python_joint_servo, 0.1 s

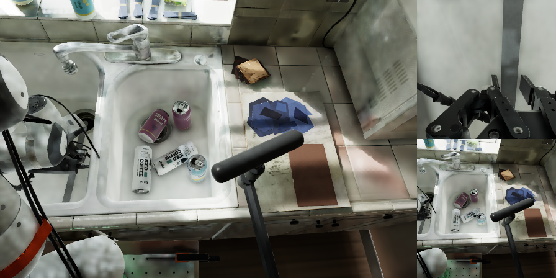R joints 25 28 -1 -146 13 171 12, 376 154 -227, -7 -1 -100, 4 100 -1, 34. Camera 29 -212 740, 42 -11 -90, -1 -99 11
arm.servo_j([0.433, 0.490, -0.019, -2.554, 0.229, 2.991, 0.217])
arm.gripper.move(0.034)

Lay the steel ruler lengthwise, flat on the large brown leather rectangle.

arm.servo_j([0.416, 0.541, -0.005, -2.515, 0.234, 3.007, 0.207])
